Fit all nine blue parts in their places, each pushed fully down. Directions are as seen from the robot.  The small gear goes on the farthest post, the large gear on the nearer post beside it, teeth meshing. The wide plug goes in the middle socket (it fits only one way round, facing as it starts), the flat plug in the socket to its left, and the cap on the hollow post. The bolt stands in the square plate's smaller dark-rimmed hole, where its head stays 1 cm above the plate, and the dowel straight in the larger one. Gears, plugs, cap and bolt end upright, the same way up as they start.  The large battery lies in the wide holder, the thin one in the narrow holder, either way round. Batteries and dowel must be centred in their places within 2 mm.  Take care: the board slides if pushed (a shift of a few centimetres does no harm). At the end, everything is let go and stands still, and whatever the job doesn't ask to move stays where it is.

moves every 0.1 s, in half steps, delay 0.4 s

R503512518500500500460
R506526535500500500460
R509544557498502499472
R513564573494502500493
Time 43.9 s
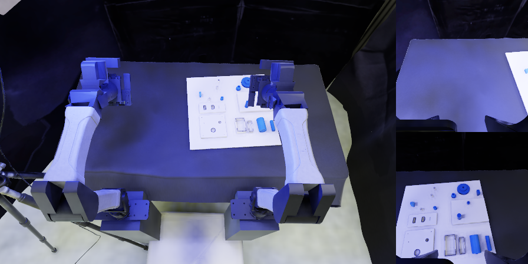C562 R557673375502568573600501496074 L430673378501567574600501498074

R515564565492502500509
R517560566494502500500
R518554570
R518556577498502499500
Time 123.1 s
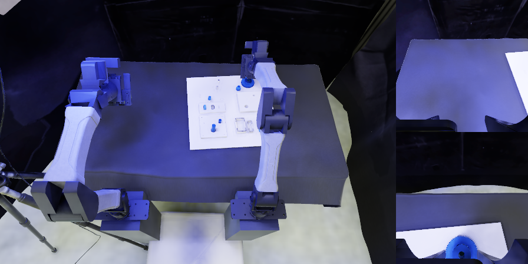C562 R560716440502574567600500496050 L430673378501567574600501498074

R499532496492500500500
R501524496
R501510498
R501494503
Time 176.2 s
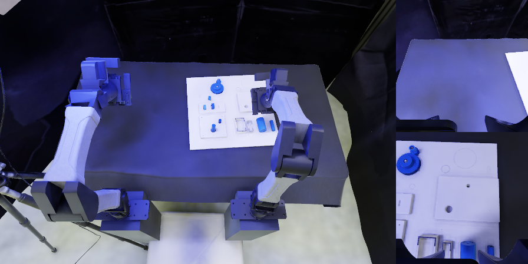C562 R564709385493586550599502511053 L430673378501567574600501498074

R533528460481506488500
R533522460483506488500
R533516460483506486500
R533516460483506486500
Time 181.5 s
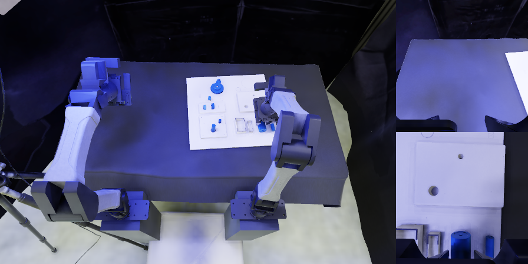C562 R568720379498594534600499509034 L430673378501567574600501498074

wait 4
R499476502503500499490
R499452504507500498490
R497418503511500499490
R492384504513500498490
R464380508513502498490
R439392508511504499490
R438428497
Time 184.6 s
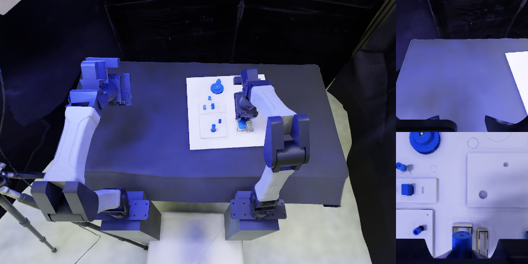C562 R546713378496595532600502506028 L430673378501567574600501498074

R498498506
R500496506
R500494506
R500494506
R498494506
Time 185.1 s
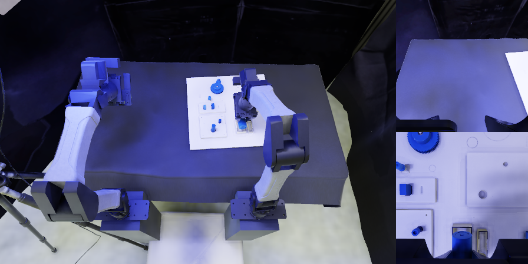C562 R545713378498595532600500506028 L430673378501567574600501498074

R498494506
R498494506
R498494506
R499496504
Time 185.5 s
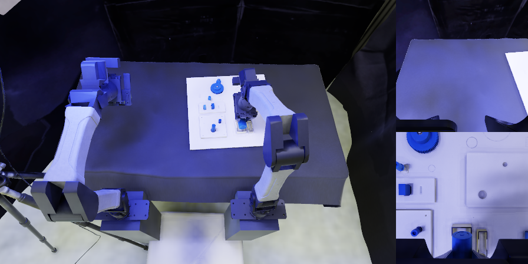C562 R546713378499595532600499506028 L430673378501567574600501498074

hold
hold
hold
R499510497497500501490
R499518496494500500490
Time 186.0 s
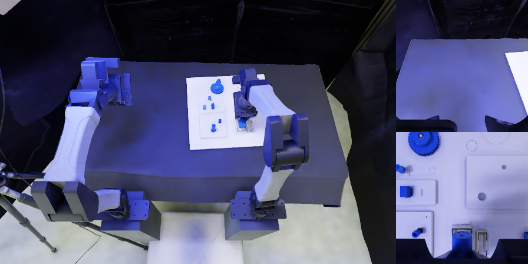C562 R546713379499595533600499506028 L430673378501567574600501498074

R499518496494500500490
R499520496494500500490
R499516496494500500490
R501516496
R501516496494500500490
R499516496
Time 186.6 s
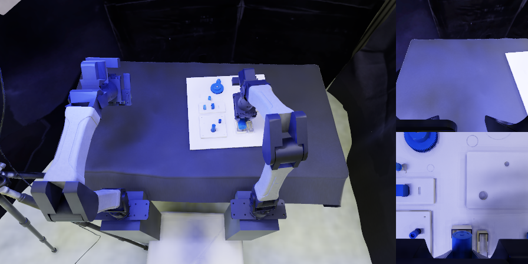C562 R546715379499595530600499506028 L430673378501567574600501498074

R499514496
R501508498
R501506498
R499506496
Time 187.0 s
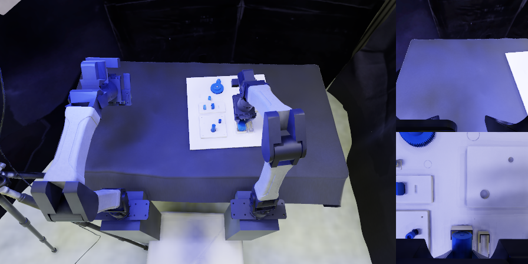C562 R546717378499596527600499506028 L430673378501567574600501498074

R500506494
R500506494
R500506494
R500506494
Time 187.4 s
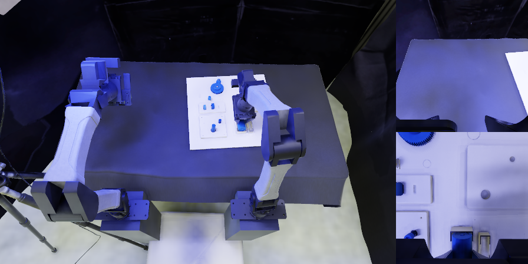C562 R546718379499596527600499506028 L430673378501567574600501498074

R500506492
R500506492
R500506492
R500504494
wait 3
R499498510502500501490
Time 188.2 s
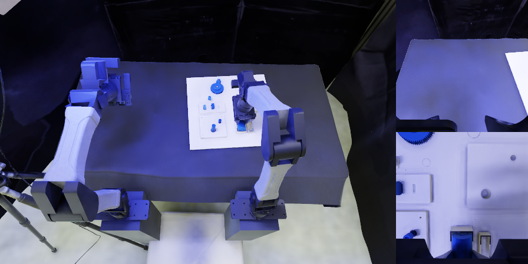C562 R546718378499596527600499506028 L430673378501567574600501498074

R498498518506500500490
R498498518506500500490
R499496525510500501490
R496496526510500501490
R496496526510500501490
R498496527510500501490
R496496526510500501490
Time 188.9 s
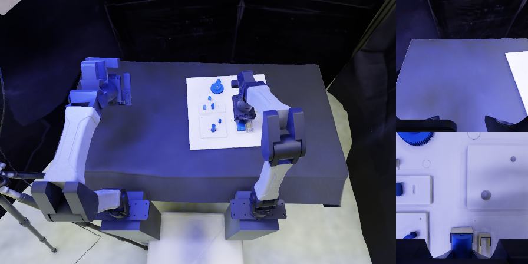C562 R546719379499596528600499506028 L430673378501567574600501498074

R497500522510500501490
R498506518510500501490
R498504520510500501490
R499506516510500501490
R500506515510500501490
R500504515510500501490
R500504515508500500490
R500504515508500500490
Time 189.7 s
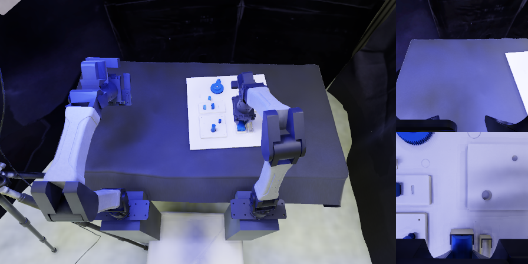C562 R546720379499596529600499506028 L430673378501567574600501498074

R500504515508500500490
R500504515506500500490
R500504515506500500490
R500502515506500500490
